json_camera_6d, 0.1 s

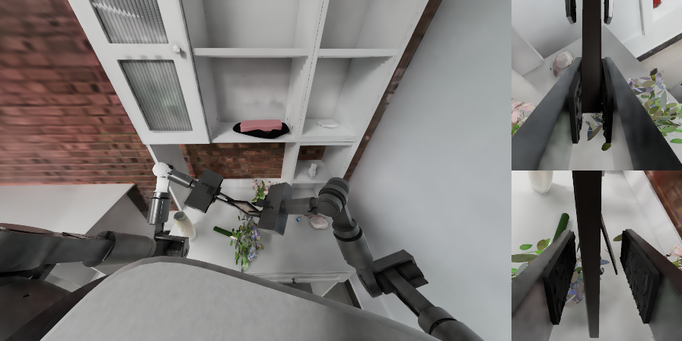R -8 157 594, -60 23 77, 32 -81 49, 29. L -96 142 618, 87 46 17, -33 80 -50, 9. Base. Head 14 37. Camera 803, 0 -80 -60
{"right": {"position": [-0.008, 0.157, 0.594], "rotation": [-0.735, -0.540, -0.409, 0.324, -0.810, 0.488], "gripper": 0.029}, "left": {"position": [-0.096, 0.142, 0.618], "rotation": [0.368, -0.376, -0.851, -0.326, 0.805, -0.496], "gripper": 0.009}, "base": [0.000, 0.000, 0.000], "head": [0.251, 0.649]}

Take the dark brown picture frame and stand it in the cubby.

{"right": {"position": [-0.010, 0.157, 0.596], "rotation": [-0.735, -0.540, -0.409, 0.324, -0.810, 0.489], "gripper": 0.022}, "left": {"position": [-0.096, 0.141, 0.618], "rotation": [0.368, -0.376, -0.851, -0.325, 0.805, -0.496], "gripper": 0.000}, "base": [0.000, 0.000, 0.000], "head": [0.250, 0.648]}
